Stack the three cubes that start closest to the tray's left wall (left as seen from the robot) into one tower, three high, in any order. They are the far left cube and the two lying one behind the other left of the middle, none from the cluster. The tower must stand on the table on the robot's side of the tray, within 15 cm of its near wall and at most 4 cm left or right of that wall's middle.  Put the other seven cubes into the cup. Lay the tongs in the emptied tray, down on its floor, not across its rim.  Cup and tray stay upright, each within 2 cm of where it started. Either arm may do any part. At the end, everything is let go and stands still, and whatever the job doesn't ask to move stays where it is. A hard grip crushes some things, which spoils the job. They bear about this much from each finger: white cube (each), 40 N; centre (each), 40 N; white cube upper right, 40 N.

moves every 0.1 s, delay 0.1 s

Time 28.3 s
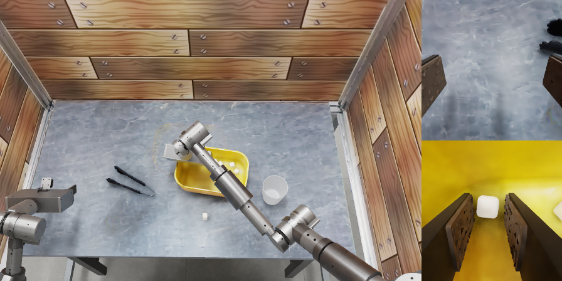C561 R481797390507594533598500480022e543736305 L380765351501581558600499499079e374760236

R500500500500500500492
R500500500500500500493
hold
hold
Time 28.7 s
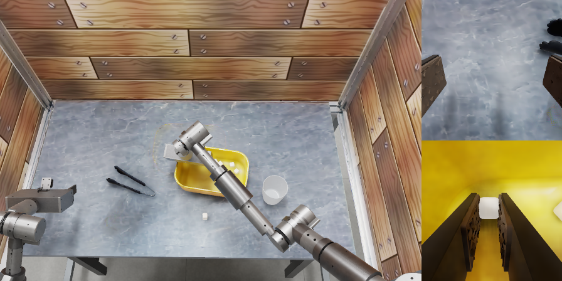C561 R481797390507594533598500480013e543736305 L380765351501581558600499499079e374760236

hold
hold
hold
R500494498500500500495
R499487496500500500506
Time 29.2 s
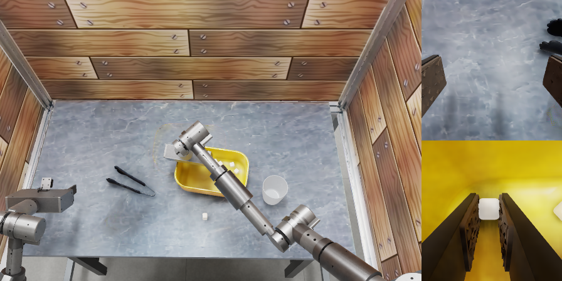C561 R481796390507594533598500480014e543737305 L380765351501581558600499499079e374760236

R499473488500492499500
R499462481500484499500
R505465467499470499500
R512470455498459499500
